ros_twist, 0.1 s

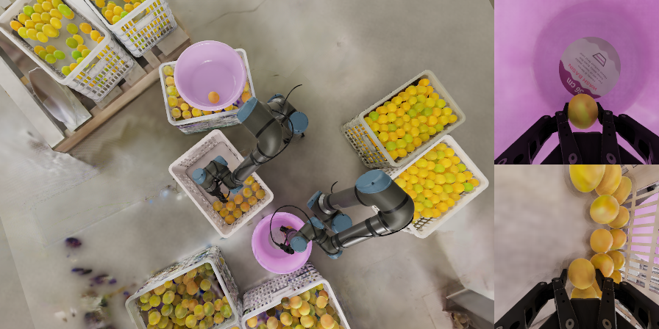R 566 -63 42, -18 54 -82, -26 78 57, 61. L 266 275 42, 0 0 -100, 65 -76 0, 55. Camera 403 -102 1473, -4 -7 -100, -93 37 1

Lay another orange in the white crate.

right_twist: {linear: {x: 0.001, y: -0.034, z: 0.047}, angular: {x: 0.00, y: 0.00, z: 0.00}}
right_gripper: {position: 0.062}
left_twist: {linear: {x: -0.001, y: -0.002, z: 0.049}, angular: {x: 0.00, y: 0.00, z: 0.00}}
left_gripper: {position: 0.015}
